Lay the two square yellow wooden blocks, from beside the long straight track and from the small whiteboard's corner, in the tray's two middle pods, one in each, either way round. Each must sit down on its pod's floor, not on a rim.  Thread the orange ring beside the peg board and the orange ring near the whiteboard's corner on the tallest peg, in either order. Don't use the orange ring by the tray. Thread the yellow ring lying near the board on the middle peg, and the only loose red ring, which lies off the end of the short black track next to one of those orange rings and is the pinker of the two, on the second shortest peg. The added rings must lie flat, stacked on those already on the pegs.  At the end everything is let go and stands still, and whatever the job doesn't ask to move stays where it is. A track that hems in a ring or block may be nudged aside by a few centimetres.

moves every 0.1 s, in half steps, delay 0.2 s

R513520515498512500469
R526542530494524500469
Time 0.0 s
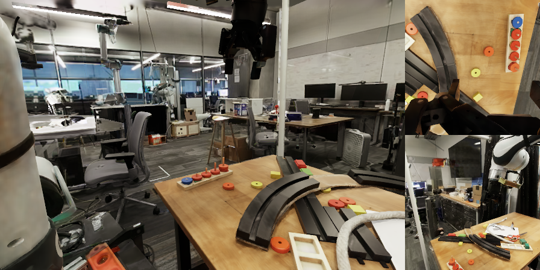C512 R524497371491598519446480582082e435412286

R540562547492530501471
R548574554492532501481
R555578558492530499490
R550558544494524498500
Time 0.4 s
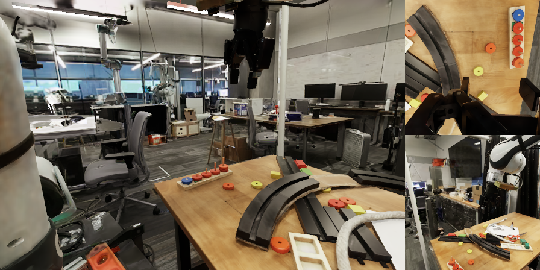C512 R526502374492598518454481587056e438412289

R552552546494522498500
R556550546492524499500
R560556552492526499500
R551546542492522499500
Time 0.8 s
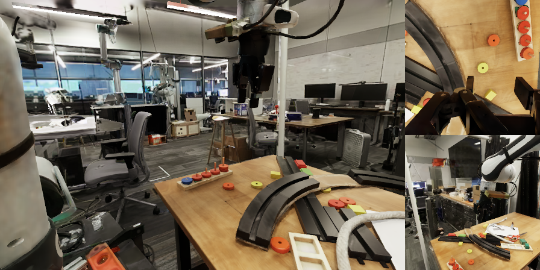C512 R531513381494599516465483592050e446411298

R554552546492522499500
R558556548492524499500
R562562553492526497500
R554550544494520498500
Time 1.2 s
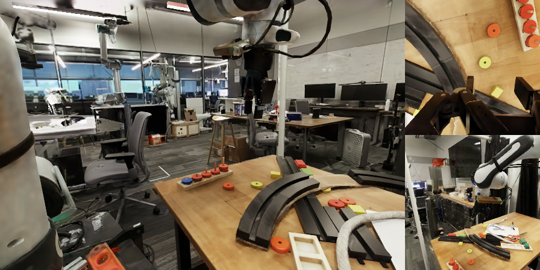C512 R536521387495599513475486596050e454413306

R554554548494522498500
R556556550494524498500
R560560556492526497500
R550550548494520496500
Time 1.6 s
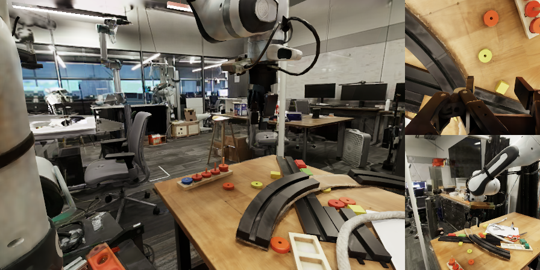C512 R542530393496599511486489598050e462416313

R550554552494520498500
R552558556494522498500
R559562560494526496500
R552552550494520496500
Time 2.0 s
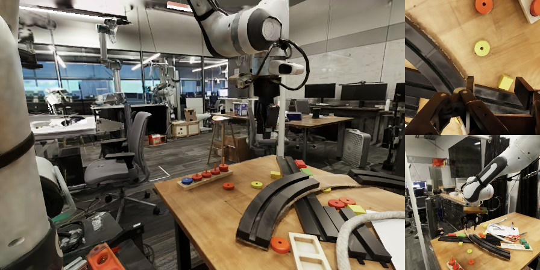C512 R547538399497600509496491600050e469420321

R554556550494522496500
R558558552492524497500
R562564555492526497500
R554552548494520496500
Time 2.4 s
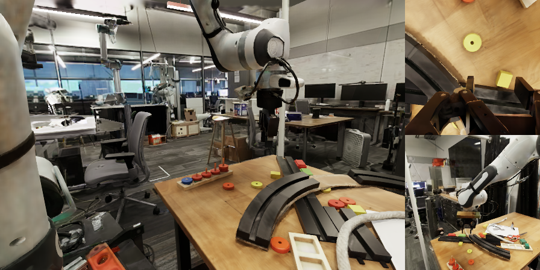C512 R552546406498600506507494600050e476426329

R552558544492520497500
R549556538492522497500
R547554535492522497500
R540548531492520499500
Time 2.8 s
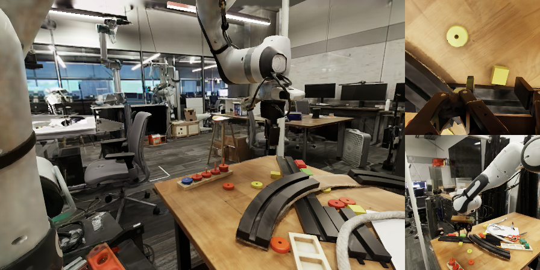C512 R557555412498600504517496598050e482434336

R536538525494516498500
R527530518494512498500
R523524510494508498500
R517520507494506498500
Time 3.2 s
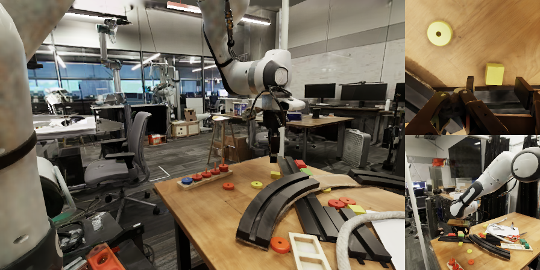C512 R561563416499600503526498597050e486440342

R514518505494506498500
R514516503496506498500
R514516503496506498500
R514516503496506498500
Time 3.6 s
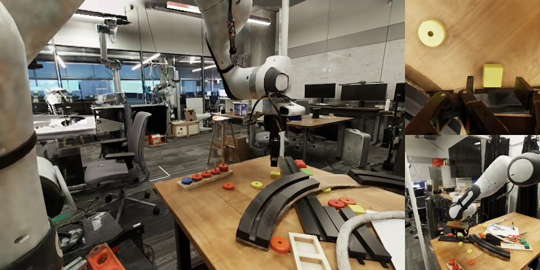C512 R562567417499600502528498596050e487444344

R514510503496504498500
R512506503
R512500503
R512498503
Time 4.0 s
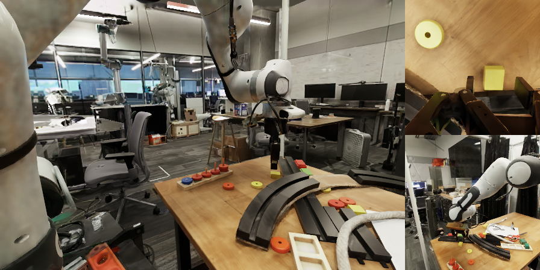C512 R563569417499600501530499595050e488445345

R512496501
R510498501
R508498499
R504500500
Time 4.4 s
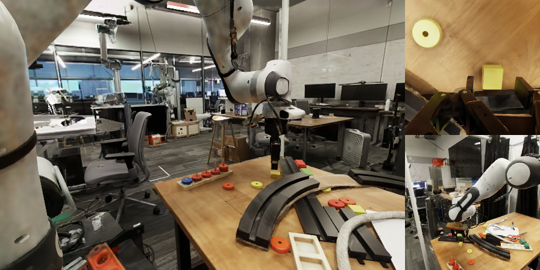C512 R563569418499600501530499595050e488446345

hold
hold
hold
hold
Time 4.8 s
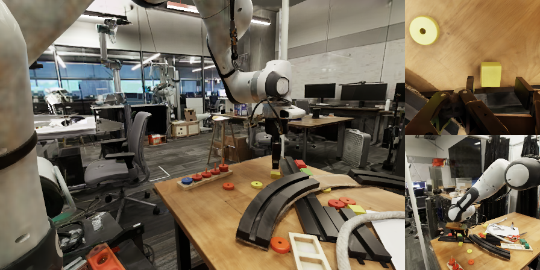C512 R564569418500600500531500595050e488446346

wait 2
R502502500
R506504502500498500500
R504512502
R504522502
R504528500
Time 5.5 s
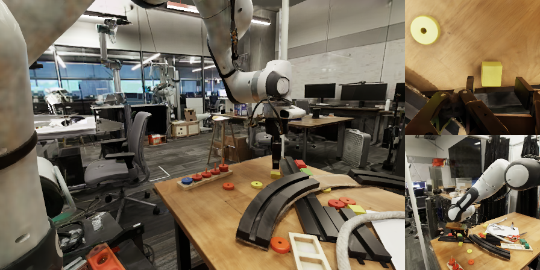C512 R564569418500600500531501595050e488447346

R504528502
R504524504
R506522506
R506520506
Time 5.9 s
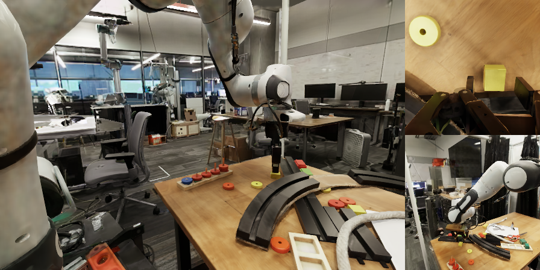C512 R564573417499600498531502595050e489449347

R509522507
R509518507506498498500
R509512507506498496500
R509508509506498496500
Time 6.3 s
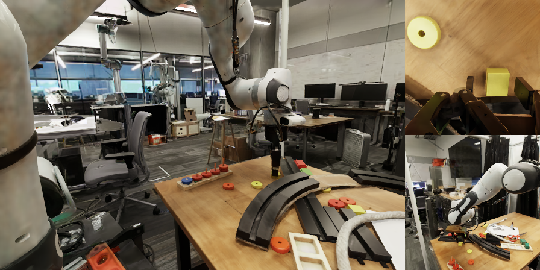C512 R564575417498600497530503595050e489450347

R509504509506498496500
R509502509506498496500
R509502509506498498500
R506504506
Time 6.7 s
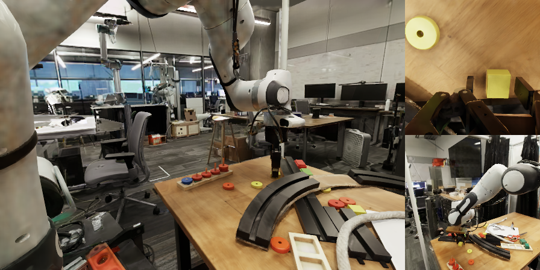C512 R564576417499600498530503595050e490451348

R502504502
hold
hold
hold
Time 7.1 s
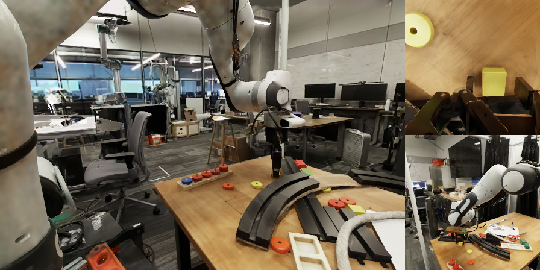C512 R565577418500600499530501595050e490451348

hold
hold
R496498500
R494498502
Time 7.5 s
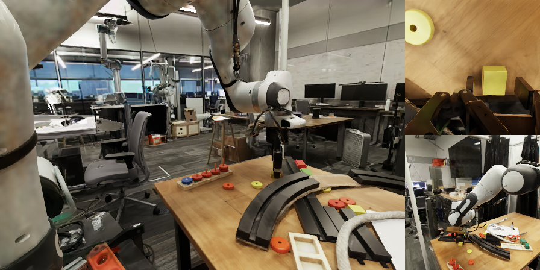C512 R565577418500600499529501596050e490451348

R494498502
R496498502
hold
hold
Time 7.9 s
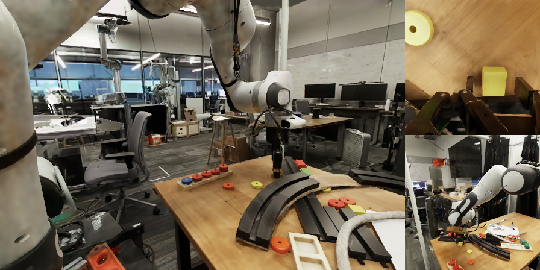C512 R565577418500600500530500596050e490451348

R500498498500500500460
R500498498500500500460
R498498498500500500460
R498498498500500500461
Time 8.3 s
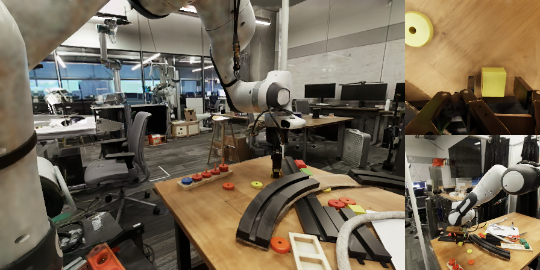C512 R565577418499600500530500596043e490451348

R498498498500500500471
R498498498500500500472
R498498498500500500472
R498498498500500500472
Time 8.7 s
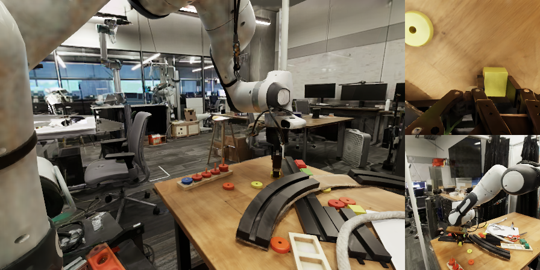C512 R565577418499600500530500596027e490451348

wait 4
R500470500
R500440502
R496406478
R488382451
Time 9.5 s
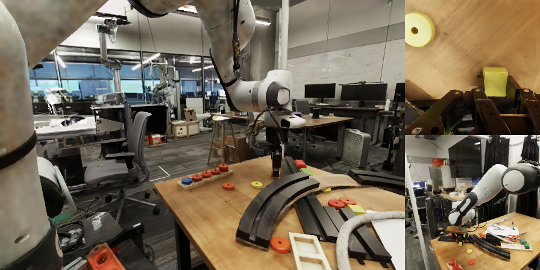C512 R565576418500600500530500596027e490450347

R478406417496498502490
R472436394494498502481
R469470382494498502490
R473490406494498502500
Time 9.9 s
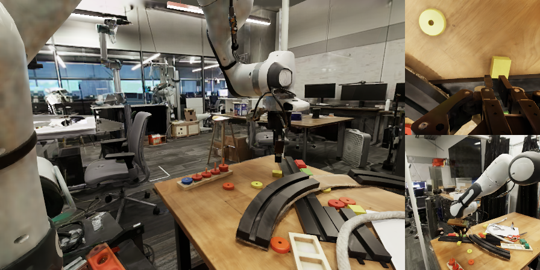C512 R565562414501600503529497596007e486441342

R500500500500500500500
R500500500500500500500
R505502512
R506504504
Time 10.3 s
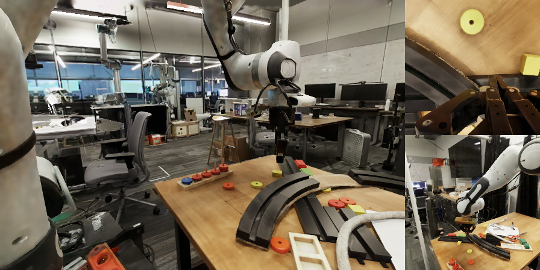C512 R562559403499600501528499596000e483434336

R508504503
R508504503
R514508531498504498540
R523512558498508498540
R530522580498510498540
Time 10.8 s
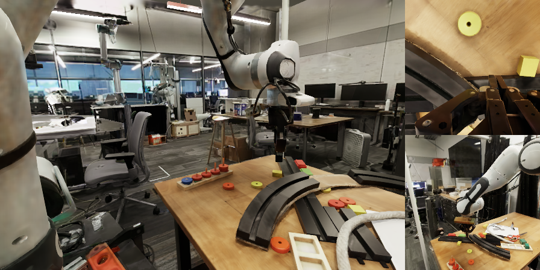C512 R562559404499600501528499596001e483434336

R531532590496510500539
R530538582494510500531
R529538570492508503522
R526532554494508502513
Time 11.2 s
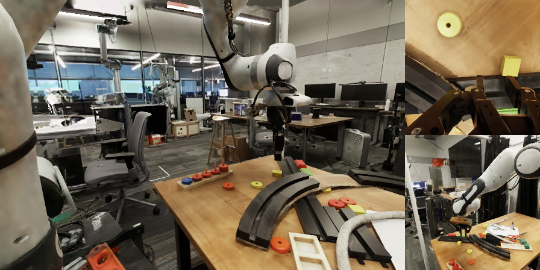C512 R564559412501600503530497595033e485438340

R521532539494508502500
R518530527494508502500
R512530521492508503500
R509530517492508501500
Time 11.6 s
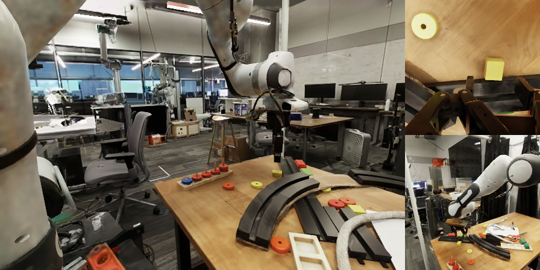C512 R566563419501600503532497595051e487444344

R507528517494508500500
R507528515494508500500
R509526515494508500500
R511522513494508500500
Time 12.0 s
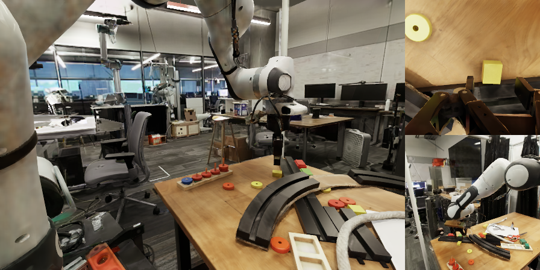C512 R566567420500600502533498594051e488447346

R511516513494506500500
R509512511494506500500
R509510509494506500500
R507508510494506500500
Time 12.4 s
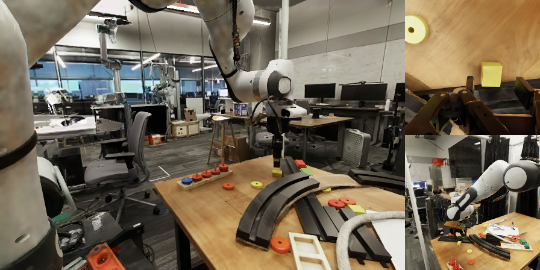C512 R567568421500600502534498594051e489448347

R507508508494504500500
R507508508
R507504508
R506500506
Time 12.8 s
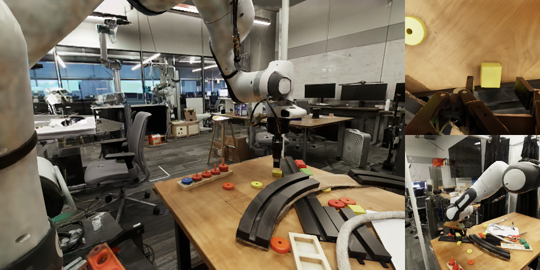C512 R567569421499600500536500593051e489450347

R506498502
R504496498
R502496496
R500498496
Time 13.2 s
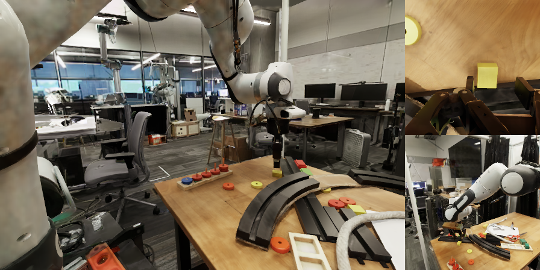C512 R567570422500600499536501593051e489452349

R498498496
R496498498
R496498498
R496498498
R496498498
R496498498
R492502495
R487504491
R487502491
R489500493
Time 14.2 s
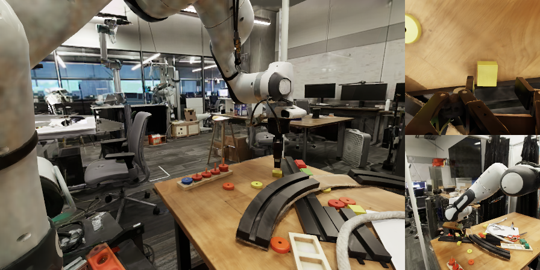C512 R568570422500600499536501593051e489452349

R492508497
R494514498
R494520498
R496518500
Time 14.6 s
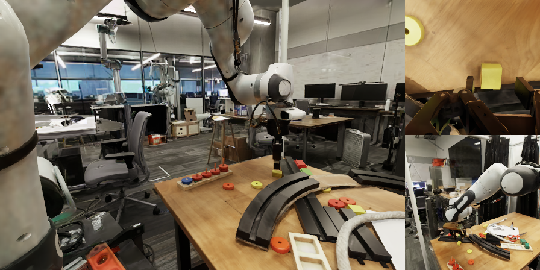C512 R567571421499600498536502593051e489452349

R500520504
R502522506
R505526508506500496500
R505530510506500496500
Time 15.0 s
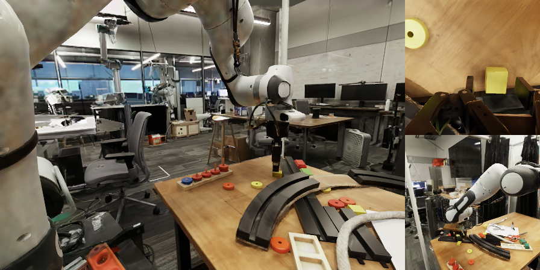C512 R566573420498600497536503593051e489452349

R505530510506500496500
R505524512506500496500
R505516512506500496500
R505510512506500496500
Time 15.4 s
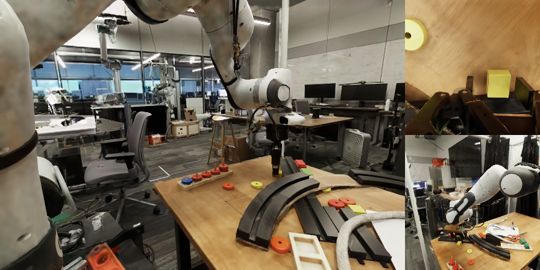C512 R566575420498600497536503593051e490453349

R505508512506500496500
R505508512
R503508508
R502506504
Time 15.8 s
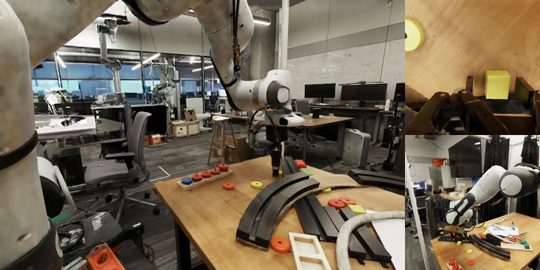C512 R566576420499600498536502593051e490453350

R500504502
hold
hold
hold
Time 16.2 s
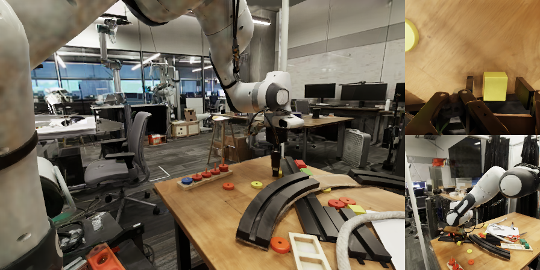C512 R566577421501600500536500593051e490453350

hold
R500498500500500502460
R500498500500500502460
R500498500500500502460
R500498500498500502461
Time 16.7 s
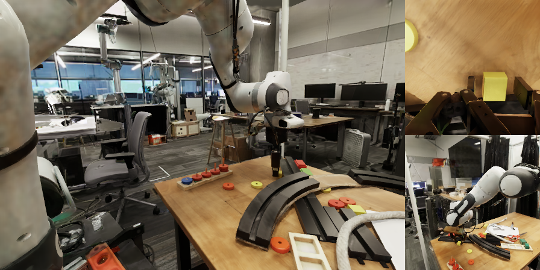C512 R566577421501600500536500593043e490453350

R500498500498500500470
R500500498498500500472
R500500498498500500472
R500500498498500500472
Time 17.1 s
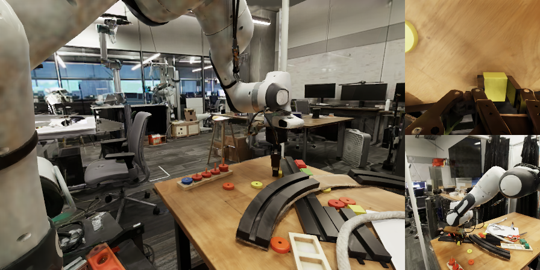C512 R566577421500600500536500593027e490453350

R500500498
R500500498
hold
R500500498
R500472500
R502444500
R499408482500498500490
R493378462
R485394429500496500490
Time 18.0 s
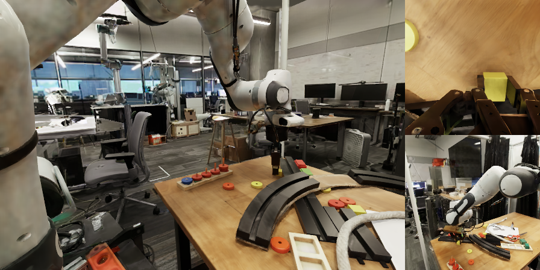C512 R566575422500600500536500593027e489452349

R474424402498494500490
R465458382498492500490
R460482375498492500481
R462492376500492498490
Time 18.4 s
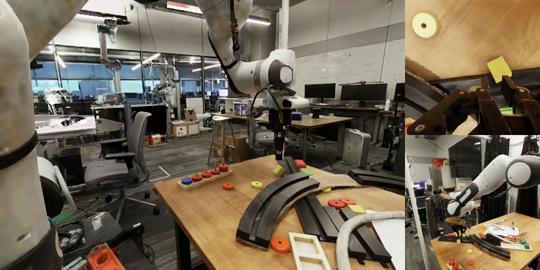C512 R567561416500600500537500593014e486444344

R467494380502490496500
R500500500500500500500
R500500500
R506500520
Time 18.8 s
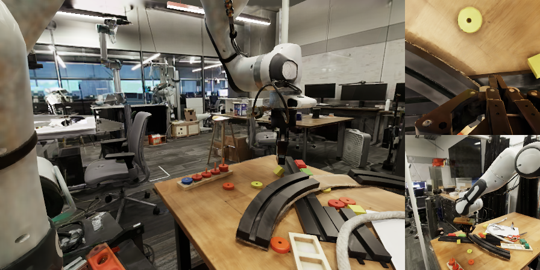C512 R563561401498600498536503593000e484436338

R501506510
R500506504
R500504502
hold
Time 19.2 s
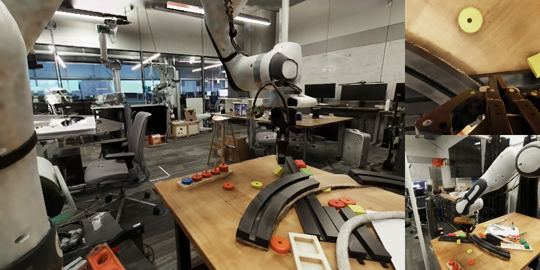C512 R563560402498600498536502593000e483436338

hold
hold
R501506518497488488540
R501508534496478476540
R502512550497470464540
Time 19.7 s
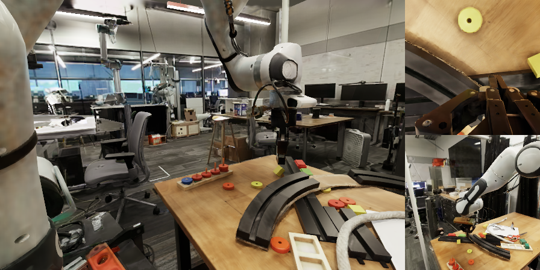C512 R563560402498600498536503593001e483436338

R500514556499468458539
R498518552499466456531
R500516546499464456522
R503516544499464456513
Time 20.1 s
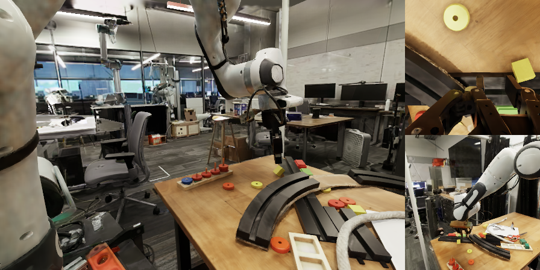C512 R563561410513599496523501597033e480437342

R505514540499464458505
R504512528500474470500
R506514520500476474500
R511516515502478476500
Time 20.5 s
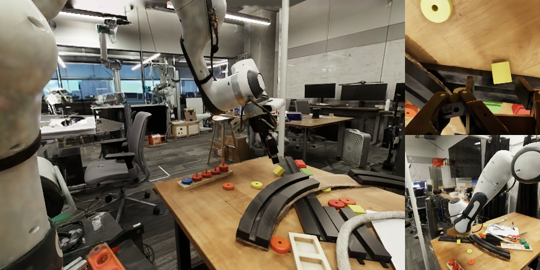C512 R563564418534594498507500600051e475439348

R513516511502478476500
R509518509502480480500
R502514506503486486500
R502512504503488490500
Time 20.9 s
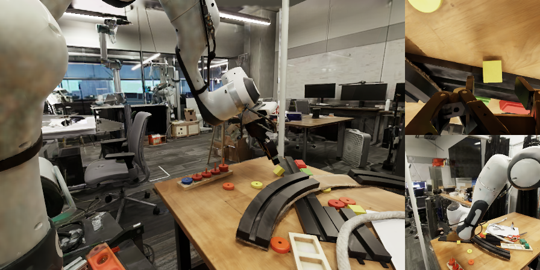C512 R565566421544590500497501600051e472441352

R504510502503490492500
R508512499503490492500
R508512499503490492500
R504510500504490494500
